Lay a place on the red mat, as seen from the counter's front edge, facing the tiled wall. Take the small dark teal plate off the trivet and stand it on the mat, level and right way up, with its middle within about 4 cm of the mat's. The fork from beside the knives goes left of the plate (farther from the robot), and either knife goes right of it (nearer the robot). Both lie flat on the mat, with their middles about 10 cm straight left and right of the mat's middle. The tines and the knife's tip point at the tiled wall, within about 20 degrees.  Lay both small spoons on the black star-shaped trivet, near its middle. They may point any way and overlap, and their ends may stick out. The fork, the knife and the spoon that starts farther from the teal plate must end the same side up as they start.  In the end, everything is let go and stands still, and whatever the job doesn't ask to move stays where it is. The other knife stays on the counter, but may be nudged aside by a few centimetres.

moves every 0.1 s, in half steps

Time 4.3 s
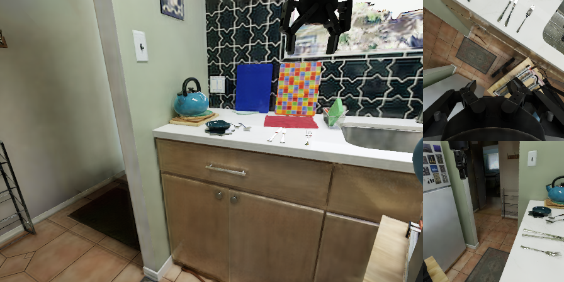C519 R554496375498600501600502507085

R502508512500502500460
R503514524500504500460
R510536555500508500460
R515552579498512498460
R521572604498516498466
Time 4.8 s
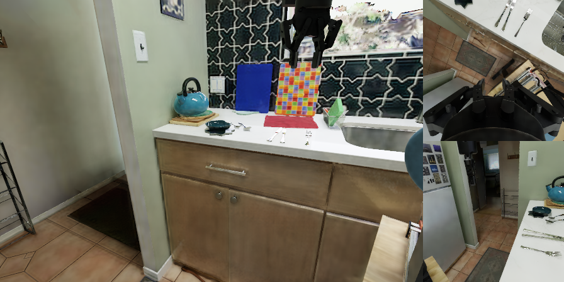C519 R556502387498600501600502501037

R522578614498518498478
R523584620498520498491
R523584620498520498500
R523584620498520498500
R523582620498518498500
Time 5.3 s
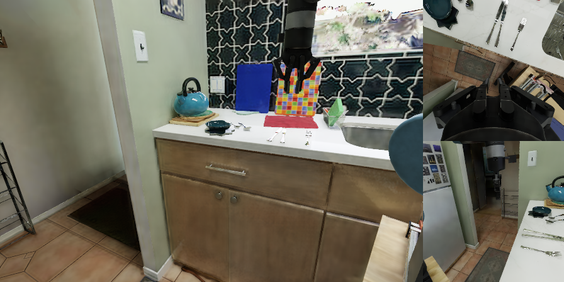C519 R560520415499600501599501486022

R524580622498518498500
R524580622498518498500
R524580622500520500500
R524580622500520500500
R522574612498518498500
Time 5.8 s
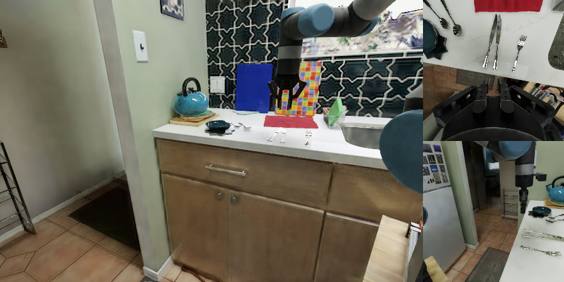C519 R565538443499600501596501472022

R519568604498516498500
R516556583498514498500
R514548569500512500500
R510532543498508500500
R508522529
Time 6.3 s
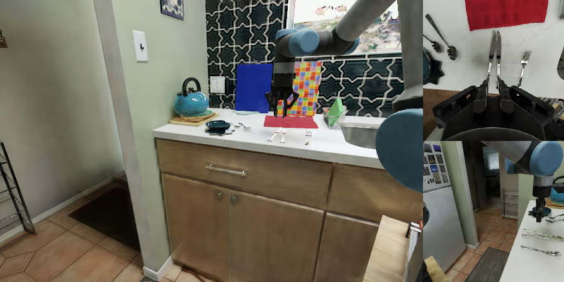C519 R568548460500600500593500463022

R504510512
R503506504
hold
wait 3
R496516503500506500500
R493528509500512500500
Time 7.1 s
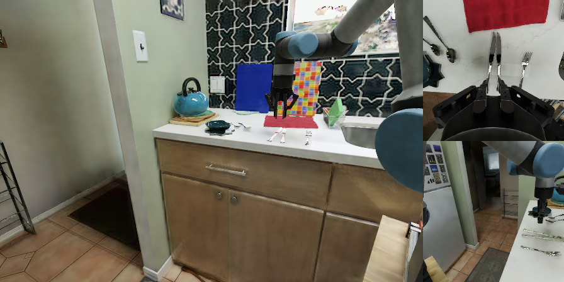C519 R569549461500600500593500462022

R486556516500522500500
R482574519500528500500
R484576514500520500500
R491562507500508500500
R496540499
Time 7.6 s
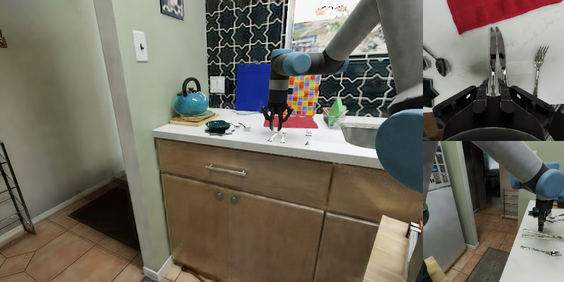C519 R566564465500600500586500449022

R497526496
R497512496
R497508496
R497504496
R497502496
R498502498
R498502498
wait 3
R498502500
R498504500
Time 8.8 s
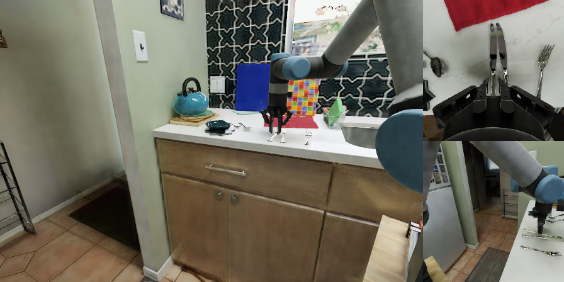C519 R566567464500600500586500449022

R498504500
R500504500
hold
R500504498
hold
R500504500
hold
R500504500
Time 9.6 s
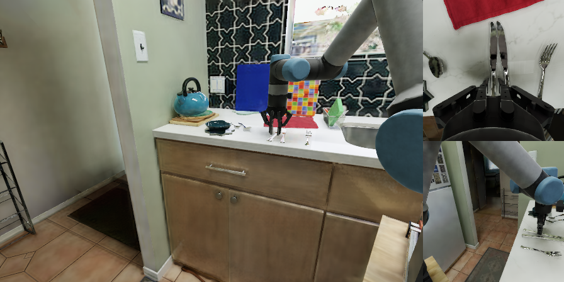C519 R566568464500600500586500449022

hold
R500504500
R500504500
R500504500
R500504500
R500504500
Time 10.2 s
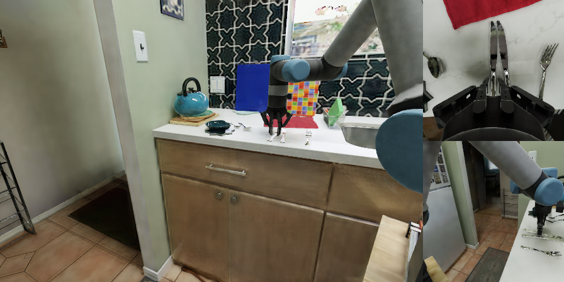C519 R566569464500600500586500449022

R500504500
hold
R500504500
hold
R500504500
hold
R500504500
R500504500
R500504500
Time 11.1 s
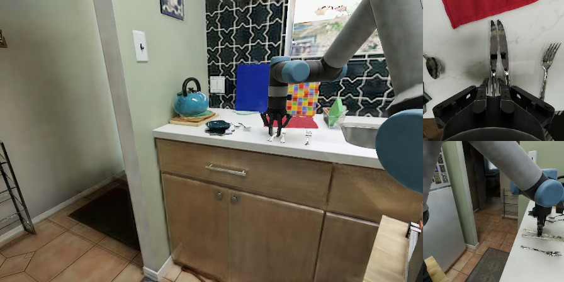C519 R566570464500600500586500449022

R500500500
hold
R500498500
R502496500
R502496502
R502496502
R502496502
R502496502
R502498502
R502500502
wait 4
R500500500500500500478
R500500500500500500478
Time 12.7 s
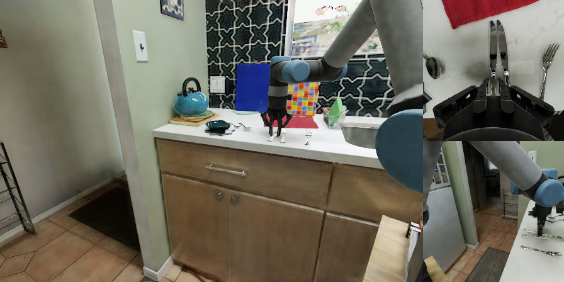C519 R566569464500600500586500449016

R500500500500500500479
R500498500500500500489
R500498500500500500488
R500498500500500500488
R500482502
R500464502
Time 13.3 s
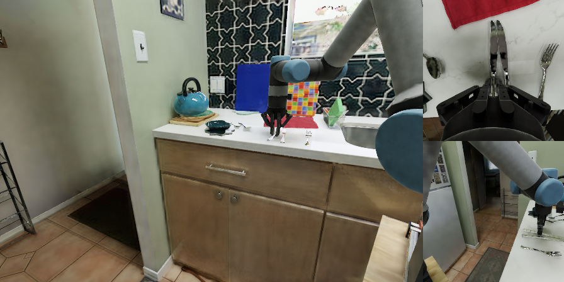C519 R566569464500600499586500449012

R514444512
R527436522
R532452528
R528472524
R514490514
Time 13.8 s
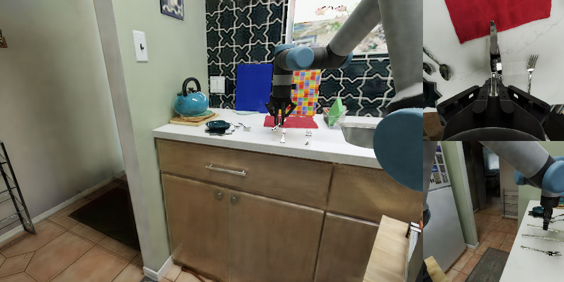C519 R571559468500600499586500449012

R505494507
hold
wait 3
R512500510
R525500521500498500490
R559502548500494500490
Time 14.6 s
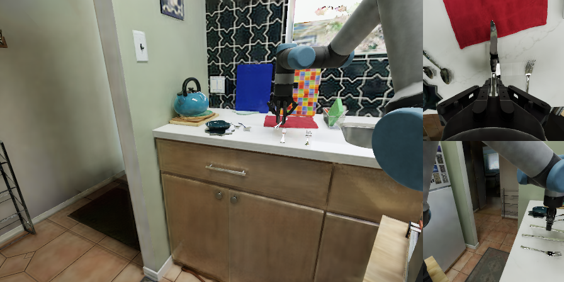C519 R574558471500600500586500450012

R584502567500492500490
R611502587500492500490
R620502592500492500490
R625504599500490500490
R625504597500490500490
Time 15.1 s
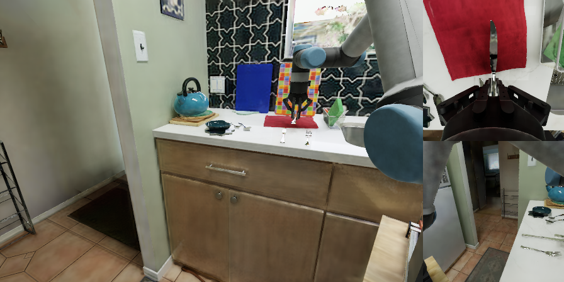C519 R600558492500600500590500456012

R621504596500490500490
R618504590498492500490
R596520575498492500490
R577538560500494500490
R543552532
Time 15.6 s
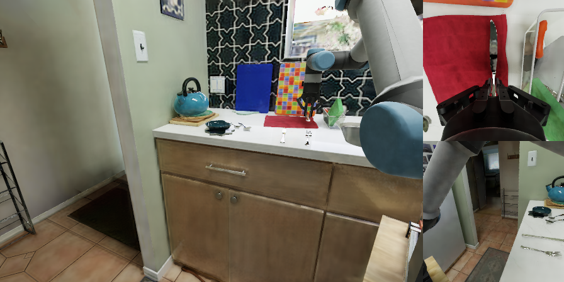C519 R620561508500600500592500462012

R524554515
R506542501
R504532499
R502518498
R502512498
